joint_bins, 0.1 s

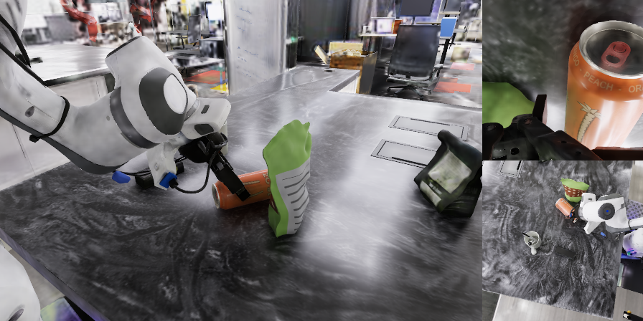R joints 4 -26 -3 -162 -44 158 65, 448 0 49, 45 -23 -87, 46 89 0, 89. Camera 37 -379 409, 66 59 -47, 65 -76 -3

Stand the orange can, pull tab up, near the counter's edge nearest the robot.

126 129 129 128 125 130 131 255
